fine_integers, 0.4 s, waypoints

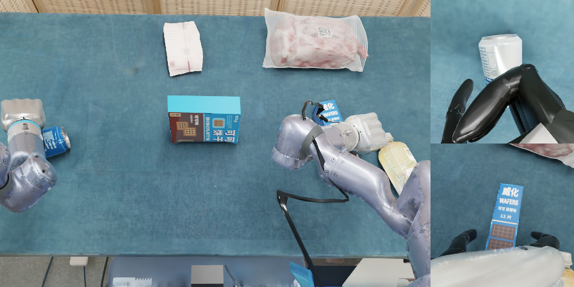R 446 -302 70, 46 21 -86, 40 -91 0, 87, tips -7 78 135, -17 148 141, -25 76 98, -38 82 79, -53 78 68. L 414 389 70, -1 0 -100, 95 30 -1, 88, tips 5 75 136, 17 150 140, 25 80 93, 39 85 77, 54 82 65. Camera 0 2 854, 46 -1 -89, 2 -100 2
44614,-30220,7033,-28639,-6033,-7828,8674,-733,7812,13479,-1746,14837,14118,-2507,7551,9827,-3801,8208,7890,-5309,7840,6817,41387,38938,7008,-18514,-25331,107,8826,495,7480,13612,1705,14999,14036,2467,8006,9273,3868,8523,7682,5360,8189,6511

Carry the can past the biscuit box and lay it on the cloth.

44652,-30302,4002,-28673,-6129,-7750,9420,-730,7831,13464,-1747,14815,14122,-2507,7551,9826,-3801,8208,7890,-5309,7840,6817,41279,38708,3938,-18509,-25387,112,9410,489,7526,13582,1712,14943,14047,2467,8006,9273,3868,8523,7682,5360,8189,6510
